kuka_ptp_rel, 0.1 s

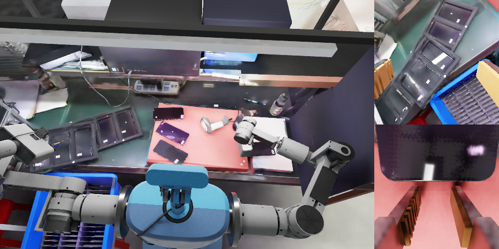R joints 5 58 -97 -94 -94 -34, 371 -282 67, 2 -9 -100, -99 -16 0, 24. L joints -92 10 -112 -125 131 -7, 218 485 418, 57 -3 -82, -52 -78 -34, 68. Camera -95 -32 1151, 48 3 -88, 6 -100 0

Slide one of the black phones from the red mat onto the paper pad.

R: PTP_REL {A1 -0.05, A2 -0.80, A3 -0.05, A4 -0.10, A5 -0.04, A6 -0.65}
R: GRIP(23.8)
